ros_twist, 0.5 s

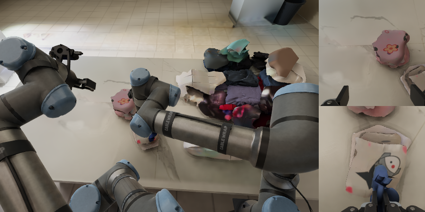R 378 169 194, 1 0 -100, 51 -86 0, 11. L 375 412 428, 49 1 -87, -1 -100 -2, 88. Camera -74 68 905, 62 4 -79, 6 -100 -1

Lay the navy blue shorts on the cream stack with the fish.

right_twist: {linear: {x: 0.048, y: 0.028, z: -0.071}, angular: {x: 0.00, y: 0.00, z: 0.00}}
right_gripper: {position: 0.000}
left_twist: {linear: {x: 0.000, y: 0.000, z: 0.000}, angular: {x: 0.00, y: 0.00, z: 0.00}}
left_gripper: {position: 0.088}
